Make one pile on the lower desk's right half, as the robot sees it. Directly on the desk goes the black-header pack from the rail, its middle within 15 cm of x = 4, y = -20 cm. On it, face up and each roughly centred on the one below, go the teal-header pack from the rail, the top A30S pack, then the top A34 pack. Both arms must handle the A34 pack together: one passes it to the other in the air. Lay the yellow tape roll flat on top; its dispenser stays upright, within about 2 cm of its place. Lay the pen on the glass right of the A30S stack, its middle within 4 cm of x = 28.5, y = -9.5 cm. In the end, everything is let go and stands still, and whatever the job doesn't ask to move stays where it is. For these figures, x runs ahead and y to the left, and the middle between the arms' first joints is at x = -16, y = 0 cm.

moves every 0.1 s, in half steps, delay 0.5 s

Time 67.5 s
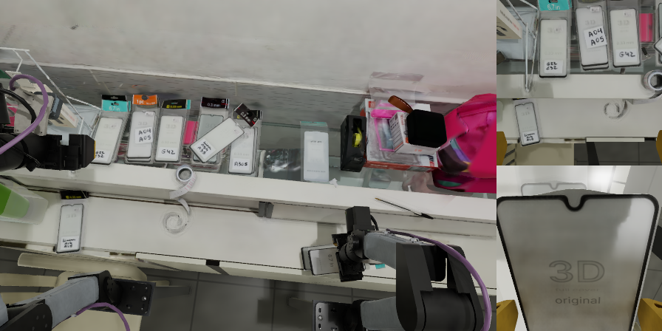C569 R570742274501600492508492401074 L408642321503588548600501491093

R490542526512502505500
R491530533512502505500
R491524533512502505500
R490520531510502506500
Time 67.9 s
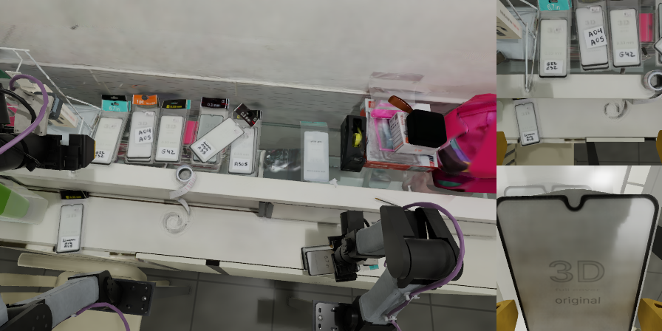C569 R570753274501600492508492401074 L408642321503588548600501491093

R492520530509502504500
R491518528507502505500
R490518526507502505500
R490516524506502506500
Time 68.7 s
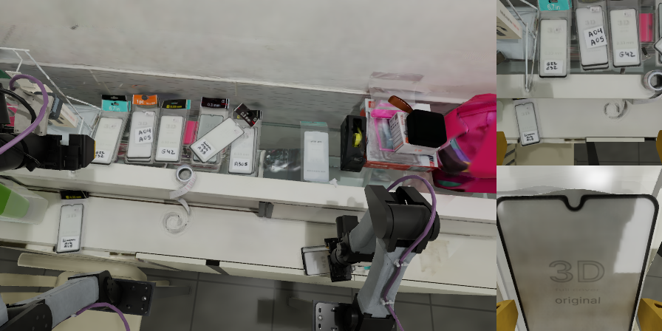C569 R570764275501600495508495400074 L408642321503588548600501491093

R489502518503502505500
R490502515503502505500
R489502513501502506500
R490500510
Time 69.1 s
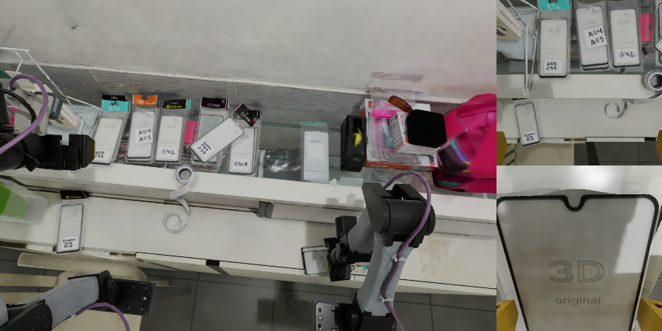C569 R570766275501600496508496400074 L408642321503588548600501491093

R490500506
R489500497
R493500495
R494500494
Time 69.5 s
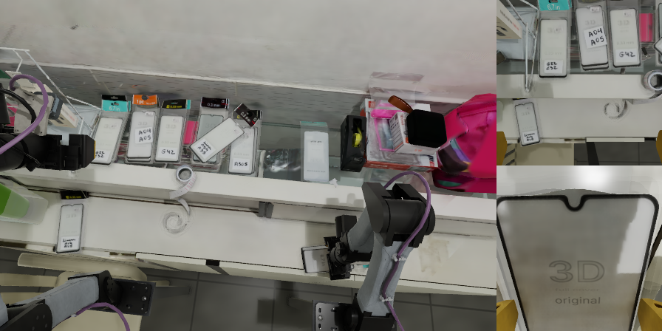C569 R570766276501600497507497400074 L408642321503588548600501491093

R497500495
R499500494
R500500496
R500500496
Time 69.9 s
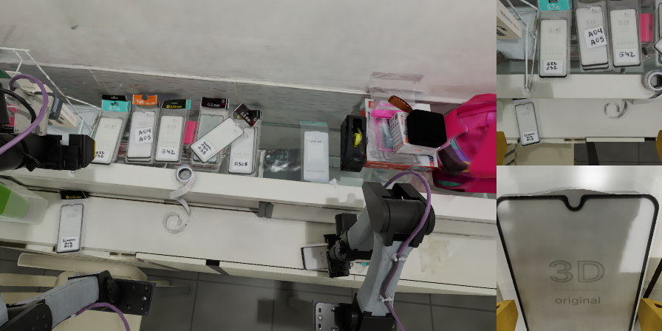C569 R569766278499600498506498400074 L408642321503588548600501491093

hold
hold
hold
hold
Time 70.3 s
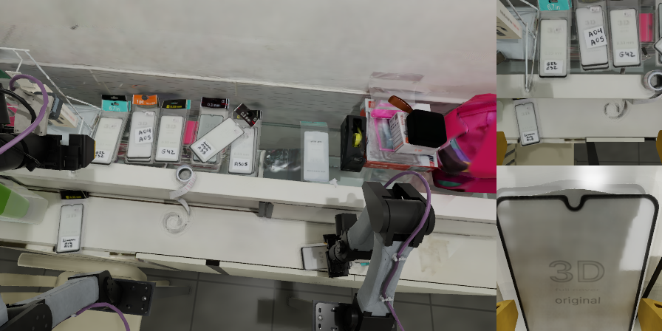C569 R569766278498600498506498400074 L408642321503588548600501491093

hold
R500500500502500499520
R500500500502500499520
R502500499502500499513
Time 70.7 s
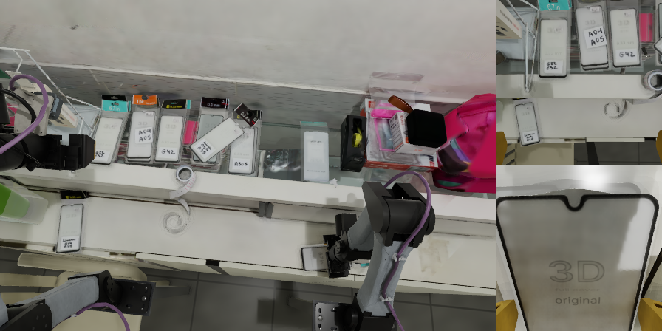C569 R569766277498600497506497400074 L408642321503588548600501491093

R501500502
R501472502 L519514510500508500500
R502444503 L539530520500514500500
R501416506 L556544531500520500500
R501404502 L563546538504522500500
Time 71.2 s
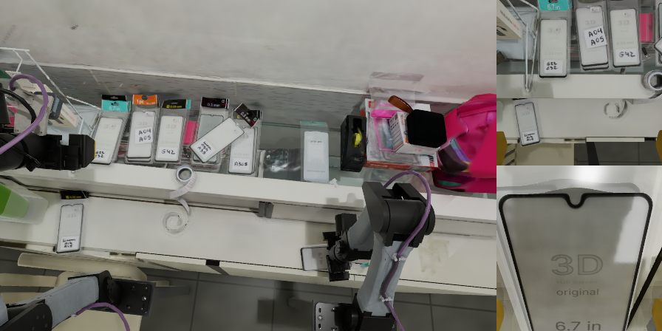C569 R569766277498600497506497400093 L408642321503588548600501491093

R500410484493500499500 L559540545506520499500
R500414468487500501500 L559540547508520498500
R500412463486500499500 L563540552508520498500
R500408468487500501500 L566546552508522498500
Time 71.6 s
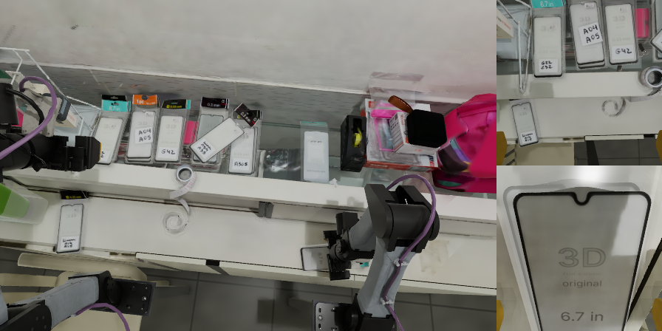C569 R569760280499600501506501400093 L412647321507589544599500485093

R501432472488500500500 L549532543508516498500
R500430479488502500494 L548532542508516498500
R499424482490504499494 L556534542508518498500
R501406490495506498489 L569544546505524497500
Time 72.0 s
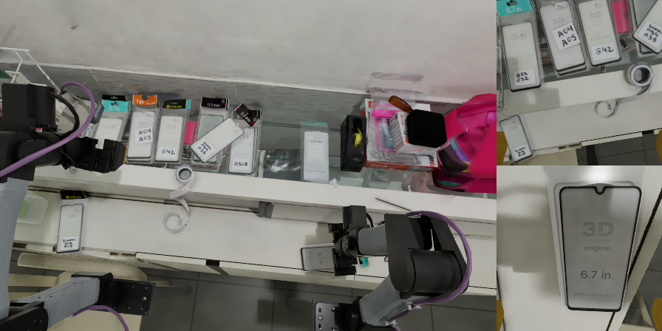C569 R569746281499600502506502400093 L422654326512589543596500472093

R502424495497506499489 L554538539503518498500
R500424488493508499489 L554536539505520497500
R501422481491510500489 L560536538507522496500
R500404488496512500489 L574546541505528497500
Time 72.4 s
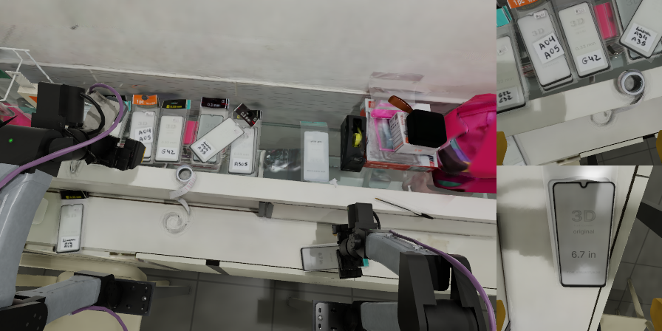C569 R569735278498600498506498400087 L430660330516589543593500464093

R501422493499510498490 L560538533504524495500
R503422489497510499494 L561538535504524495500
R506420485493512499500 L565538535504524495500
R507402492497514499500 L577546539504528495500
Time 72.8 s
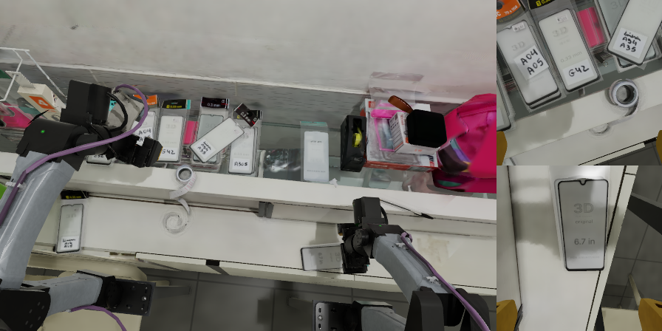C569 R569724279498600497502498400071 L437667335519589541590501456093

R504420495500512500500 L563536531504524495500
R519426496497514499500 L562532534506524494500
R533430502496516500500 L566530536508526493500
R546418516499518498500 L580542540506530494500
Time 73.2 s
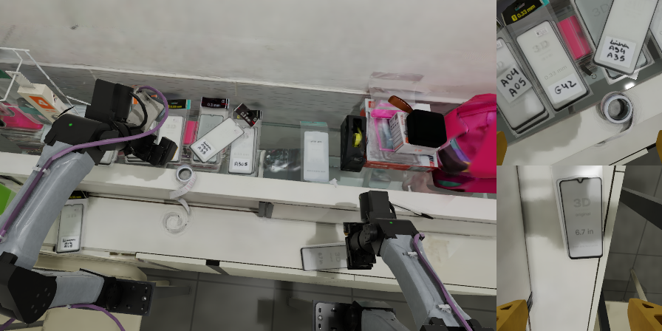C569 R569714279498600498498498400061 L444673339523589539586500448093

R531440510497512499500 L565528535506524494500
R539460513496508500500 L558518534508522493500
R554474518494508501500 L554512534511522491500
R571474533497510499500 L560522538509524491500
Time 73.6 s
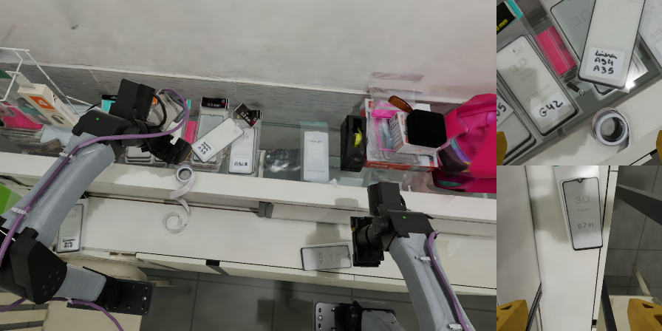C569 R571701281498600498491498400061 L453681343527590535579500439093

R552476531 L551520526507520492500
R552482531502500499500 L541518520507514492500
R558488534502502499500 L532514516508510493500
R576490545502506499500 L529522516508508493500
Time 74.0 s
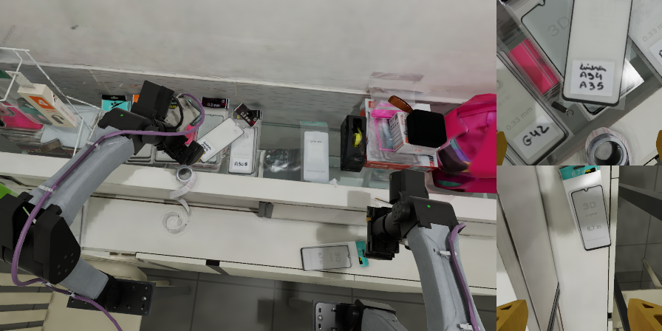C569 R577694284498600498482497402061 L459688346529590531573499432093

R557490537 L525526509504508495500
R556490539505500497500 L520526503500506496500
R564490544505502497500 L516518500498506497500
R578492553505506497500 L515514498500506496500
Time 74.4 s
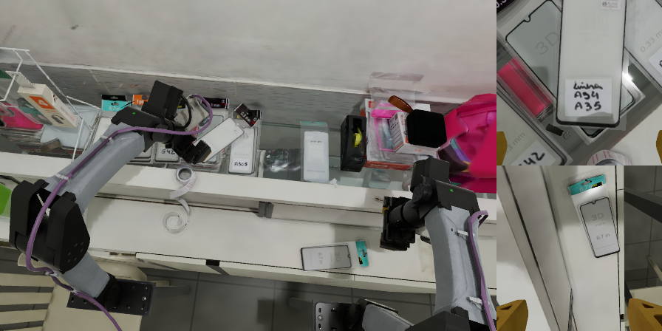C569 R586693290497600497475496403061 L464692349532590530569499428093

R562492541505504497500 L515512498498506497500
R551498533505502497500 L515512498498506497500
R545502532505500497500 L512512498
R549506534504502495500 L510506497
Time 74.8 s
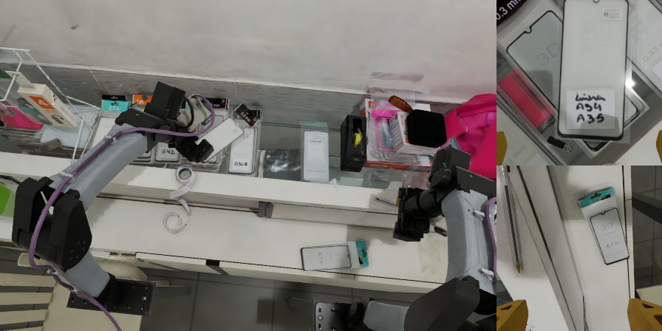C569 R596693296496600496470495405061 L465694350534589532569500427093

R545506532504502495500 L506500499
R538500527506500494500
R532502524508500493500
R527504519509498492500
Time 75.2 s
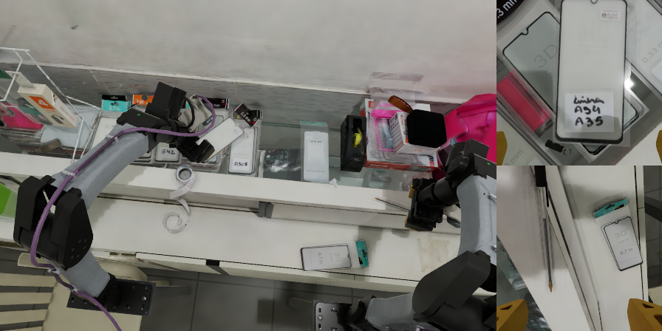C569 R604694301496600495466494406061 L466695350535589531568499426093

R524508519508498493500
R521514518508498493500
R519518514506496494500
R518520513504496495500
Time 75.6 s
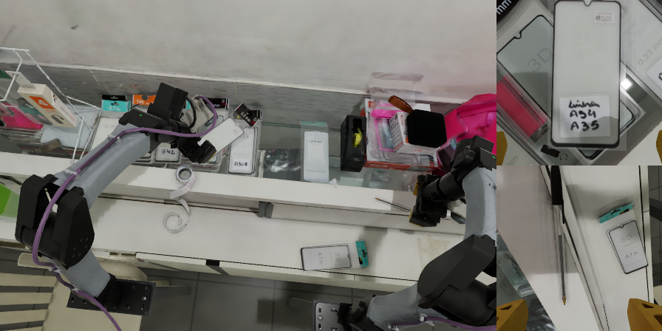C569 R608697303495600494464492407061 L467695350536588530567499425093

R516518507
R515514506
R513510502
R513508502
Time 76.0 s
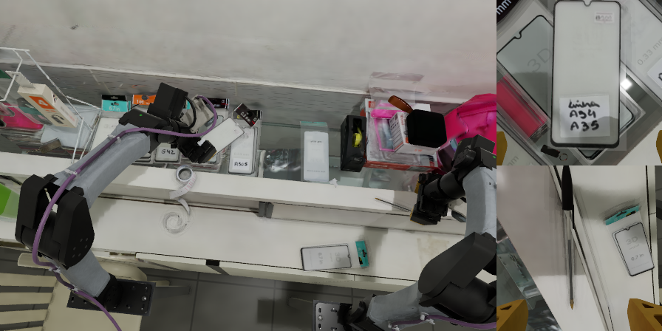C569 R610698305496600496463495407061 L467695350536588530567499425093

R513506502
R513506502
R510506501
R507504501
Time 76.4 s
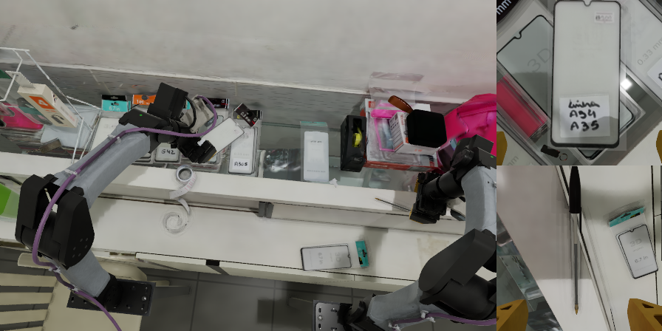C569 R610699306496600496464495407061 L467695350536588530567499425093

R504504500
hold
hold
hold
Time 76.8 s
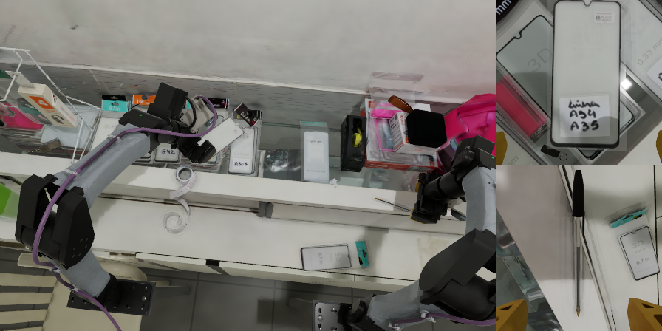C569 R611700306497600497464496407061 L467695350536588530567499425093

hold
R493518499500500500494 L502520499
R483536503500500500494 L503540498500502500500
R476546506500498500489 L506554499500504500500
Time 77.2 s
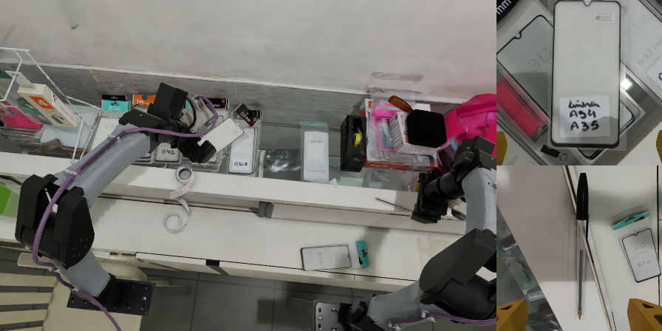C569 R611700306497600498465497406061 L467695350536588530567499425093

R478544514503498498489 L508554502
R482528521505500497489 L509532509506504499500
R487524521505502497489 L510520510508504498500
R490522519505502497489 L511516512508504498500
R489522513503502498493 L509518511505504497500
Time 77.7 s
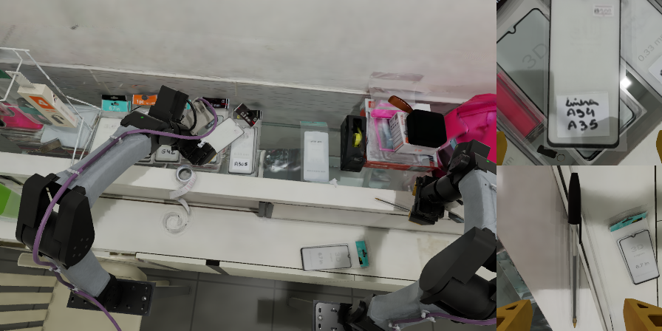C569 R610705304496600496465495406051 L467701349535589528566498425093

R490520510 L505522509
R493516513 L504520507
R493514513 L503516505
R492514511 L504514507
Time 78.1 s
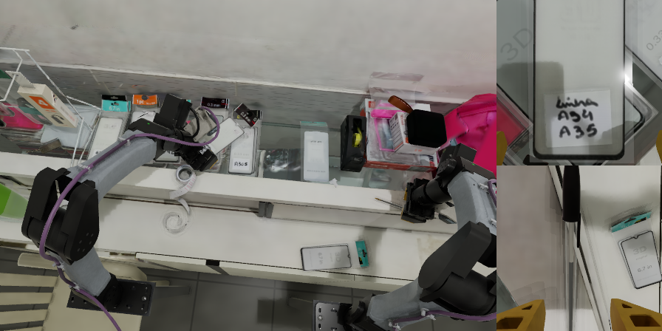C569 R608710306497600497467496406034 L468706349536589528565498424093

R491514509 L504512507
R491508509 L504510507
R493504508 L503508505
R493504508 L502506503
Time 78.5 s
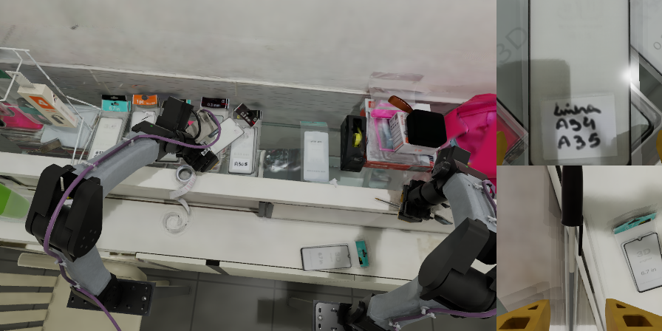C569 R608713306497600497467496406031 L468709349535589528565498424093

R493504508 L504506503
R491504509 L504506503
R491504509 L502504503
R493504508 L502504503
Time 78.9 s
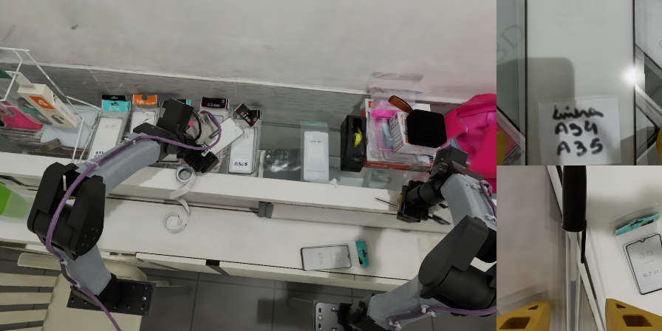C569 R608715306497600497467497406031 L468711349536589529565499424093

R493504508 L504504503
R493504508 L504504503
R491504509 L502504503
R493504508
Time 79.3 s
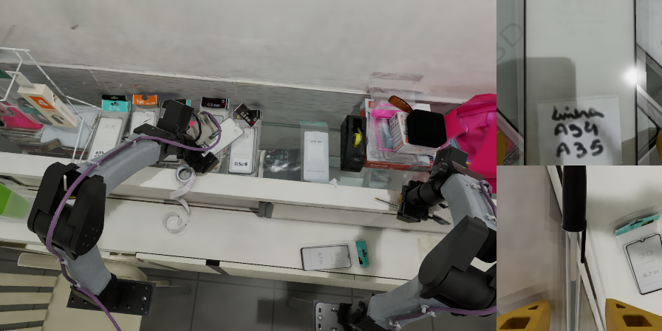C569 R608715306497600497467497406031 L468711349536589529564499424093

R493504508
R491504509
R491504509
R493504508
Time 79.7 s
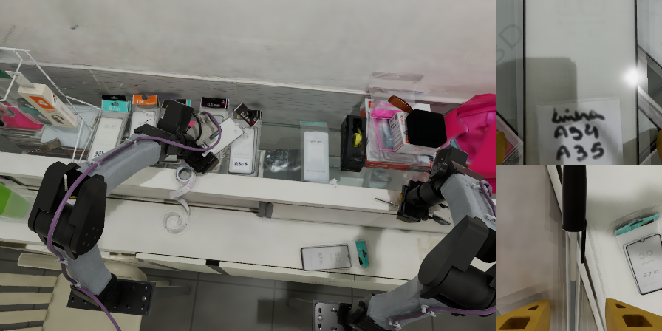C569 R608715306497600497467497406031 L468711349536589529564499423093

R493504508
R493504508
R493504508
R491504509502502499494 L499502498500500500494
